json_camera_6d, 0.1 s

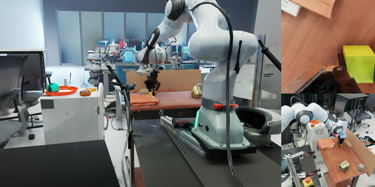R 81 2 1488, 0 97 24, -68 -17 71, 29. Camera 374, 0 -97 -24
{"arm": {"position": [0.081, 0.002, 1.488], "rotation": [-0.732, 0.163, -0.661, -0.681, -0.173, 0.712], "gripper": 0.029}}

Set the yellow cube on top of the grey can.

{"arm": {"position": [0.082, -0.009, 1.485], "rotation": [-0.728, 0.164, -0.665, -0.685, -0.171, 0.708], "gripper": 0.000}}
